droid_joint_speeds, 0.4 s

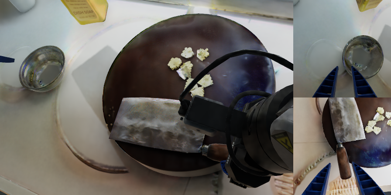R joints -55 -43 33 -110 103 -89 59, 354 -24 136, 2 47 -88, 100 6 6, 47. L joints -12 76 6 -52 -84 -73 -56, 371 597 86, 43 -18 -88, 5 -97 22, 29. Camera 204 -140 693, 28 45 -85, 45 -84 -30

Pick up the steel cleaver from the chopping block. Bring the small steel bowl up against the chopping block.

[-0.36, 0.11, 0.32, 0.36, -0.16, 0.04, -0.14, 0.55, -0.01, 0.00, -0.01, 0.01, 0.00, 0.00, 0.00, 0.73]
